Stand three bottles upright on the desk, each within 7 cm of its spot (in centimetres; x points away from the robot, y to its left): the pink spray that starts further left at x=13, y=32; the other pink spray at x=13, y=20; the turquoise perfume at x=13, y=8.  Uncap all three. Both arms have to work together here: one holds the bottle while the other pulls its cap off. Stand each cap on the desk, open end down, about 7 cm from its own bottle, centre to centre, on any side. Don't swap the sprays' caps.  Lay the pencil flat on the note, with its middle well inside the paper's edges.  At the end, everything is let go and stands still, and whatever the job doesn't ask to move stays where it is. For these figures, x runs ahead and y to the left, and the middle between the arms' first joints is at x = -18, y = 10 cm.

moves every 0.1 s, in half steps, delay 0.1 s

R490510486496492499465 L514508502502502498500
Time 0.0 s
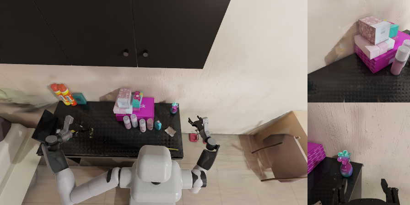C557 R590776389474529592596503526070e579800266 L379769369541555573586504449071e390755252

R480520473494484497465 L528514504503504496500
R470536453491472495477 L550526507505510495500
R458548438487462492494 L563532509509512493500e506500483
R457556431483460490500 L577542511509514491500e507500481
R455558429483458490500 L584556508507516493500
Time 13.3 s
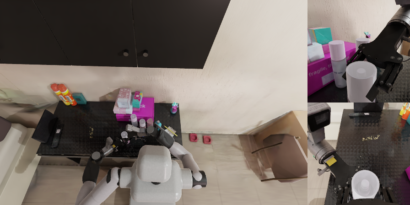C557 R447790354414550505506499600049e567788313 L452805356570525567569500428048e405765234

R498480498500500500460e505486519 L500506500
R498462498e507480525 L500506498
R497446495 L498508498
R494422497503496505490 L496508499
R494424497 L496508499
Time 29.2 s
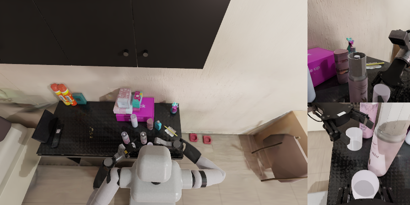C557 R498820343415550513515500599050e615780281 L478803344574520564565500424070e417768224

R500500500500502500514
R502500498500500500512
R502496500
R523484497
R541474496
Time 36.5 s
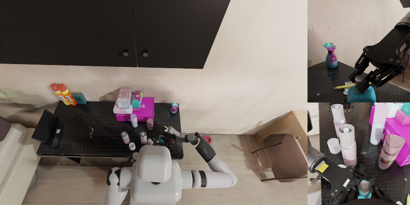C557 R522792355419553527533502594020e625767274 L527805355575518564565501424054e442792239

R492440501505498505490 L494512501
R490452501507496505490 L492520499495500503490
R498484502
R498494502
R498494502
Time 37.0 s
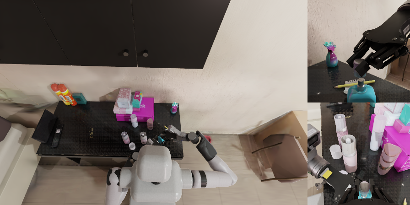C557 R521785354418550527532501595020e626766276 L526807355574520564565500424054e441792240

R500494502
R498494502
R498494500
R500496500
hold
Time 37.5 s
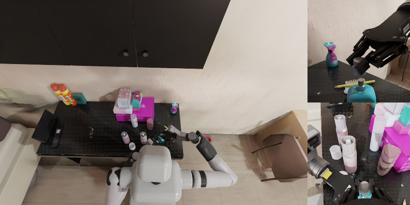C557 R521784355418550527532500595020e626766276 L526807355574520564565500424054e441792240

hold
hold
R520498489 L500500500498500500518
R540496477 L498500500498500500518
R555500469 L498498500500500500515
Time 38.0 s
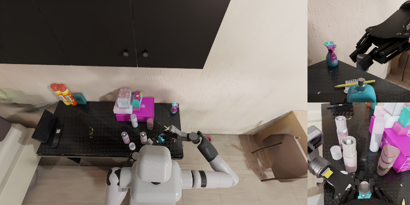C557 R523783353417549528532500595020e627764273 L526807355574521564565500424061e441792239

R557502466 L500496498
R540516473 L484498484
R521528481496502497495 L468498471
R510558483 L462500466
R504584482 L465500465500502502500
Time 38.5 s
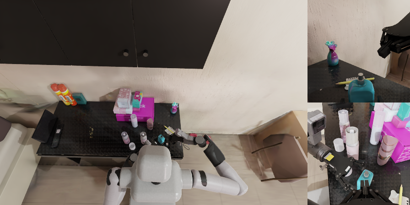C557 R533787348418550528532498595000e631756262 L521807351574520564565500424070e438789236

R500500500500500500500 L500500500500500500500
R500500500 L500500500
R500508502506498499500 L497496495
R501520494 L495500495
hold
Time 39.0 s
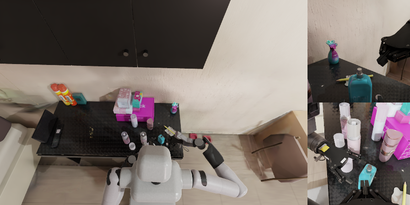C557 R533791347418550528531498595000e630757260 L519807349574520564565500424070e435787233

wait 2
R510524499500502500540 L489496490500502500500
R521546497498502500540 L480496481
R534576489496500499535 L473490462500512502500
R540594485496500499515 L471482447500522500500
R538592485 L455476443502528502500
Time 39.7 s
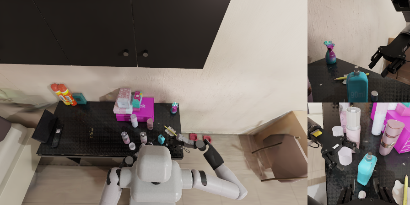C557 R538802346418550528531497595041e629757257 L515805344578520559560499420070e430783231

R532580486 L446476440500532502500
R524556489 L446480450501530504500
R517540492496500501500 L451486463501524504500
R508520497e493514495 L465490475499516504500
R502508500e495510495 L476496483499512504500
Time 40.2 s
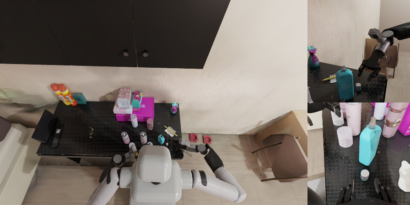C557 R544817343418550527531500595043e628759254 L504799331590520538539500408070e415773231

R500498502 L487498490500506502500
L494502499
hold
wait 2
R485508506
R472518512
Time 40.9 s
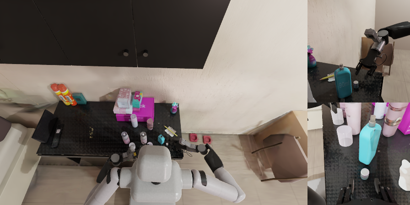C557 R543818344418550527531500595043e626762255 L502798330591521534535500406070e412771232

R461520517
R461520521
R465516519
R473512516
R486506510
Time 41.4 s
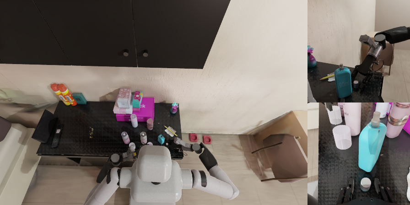C557 R535823347418550527531500595043e623769258 L502798330591521534535500406070e412771232

R495502503
hold
hold
hold
R500500500500500500460
R500500502500500500460
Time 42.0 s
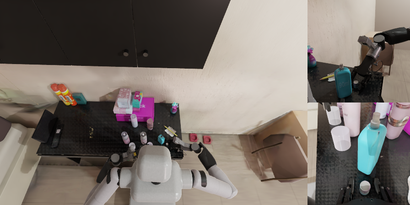C557 R534823347418550527531500595036e622770259 L502798330591521534535500406070e412771232

R500500502500500500470
R500500502500500500480
R500500500500500500480
R498500500500500500480
R499486496
R499474492
R500478484
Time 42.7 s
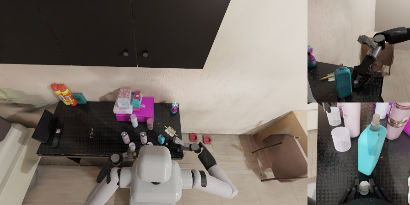C557 R534822347418550527532500595020e623770259 L502798330591521534535500406070e412771232

R501494478
R501506480
R500512488
R501514494
R501516496
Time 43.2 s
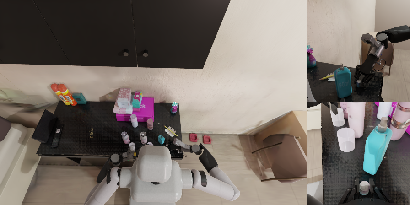C557 R534821344418550527531500595020e624767256 L502798330591521534535500406070e412771232

R501510496
hold
hold
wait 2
R500500500500500500516
R500500500500500500516
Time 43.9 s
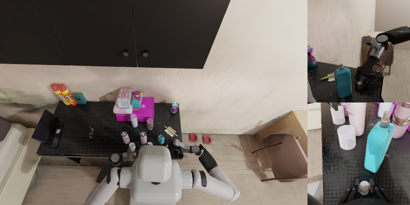C557 R534823343418550527531500595021e624768256 L502798330591521534535500406070e412771232

R502498500500500500513
hold
R525484491
R549470483
R568462475500500498535
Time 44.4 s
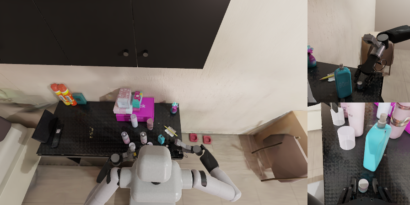C557 R539819343418549528532500595035e625763254 L502798330591521534535500406070e412771232

R575460470498500498535
R558472472496500497523
R539484479498500498506
R518490488
R505496497
